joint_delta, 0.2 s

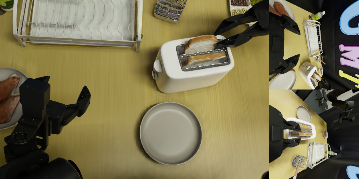R joints -55 -29 44 -56 -15 3 89, 516 -108 199, -19 80 -57, 98 17 -9, 28. L joints 20 9 28 -155 -14 74 -56, 373 330 235, 78 -23 -58, -28 -96 0, 92. Camera 152 211 927, 27 -8 -96, -3 -100 7

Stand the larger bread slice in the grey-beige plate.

R500496521491491502483499
